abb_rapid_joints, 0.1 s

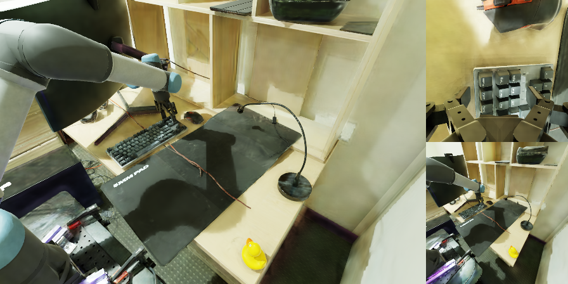R joints -167 -41 73 -117 -102 20, 699 244 41, -2 -23 -97, -11 -97 23, 77. Camera 106 -467 668, 61 45 -65, 60 -80 0
MoveAbsJ [-167.0,-41.0,72.9,-117.5,-102.4,20.1], vmax, fine, tool0;
g_MoveTo 77.0;

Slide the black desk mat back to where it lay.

MoveAbsJ [-167.0,-41.1,73.1,-117.5,-102.4,20.1], vmax, fine, tool0;
